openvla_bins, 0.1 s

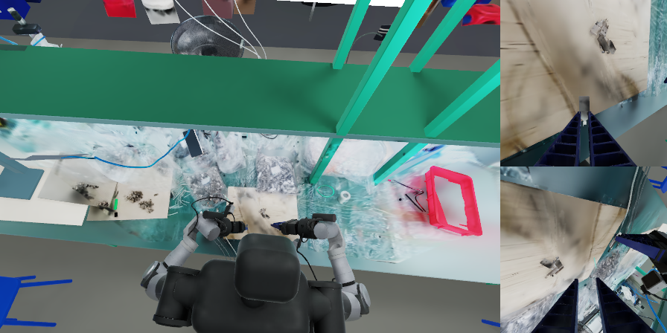R 117 290 1267, -73 14 67, -67 7 -74, 22. L -23 316 1300, 60 18 78, 80 -20 -57, 11. Camera 1367, 2 -45 -89

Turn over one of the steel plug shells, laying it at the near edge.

129 131 129 132 137 117 55 127 132 131 130 114 132 0
